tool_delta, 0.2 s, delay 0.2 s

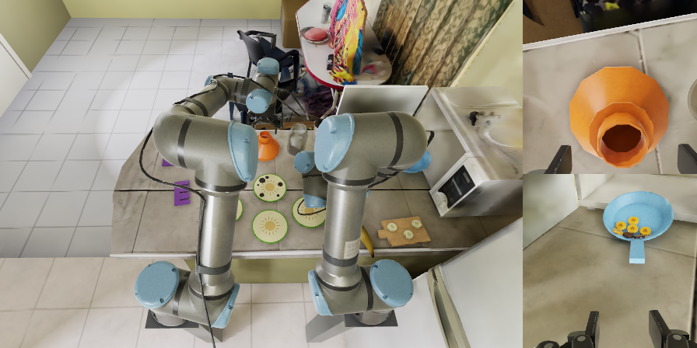R 384 925 687, 77 53 35, 41 0 -91, 46. L 27 883 832, 0 100 0, 99 0 -15, 87. Camera 997, 1 82 57, 100 -1 0

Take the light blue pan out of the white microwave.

R544528615482494500499 L500500500500500500500
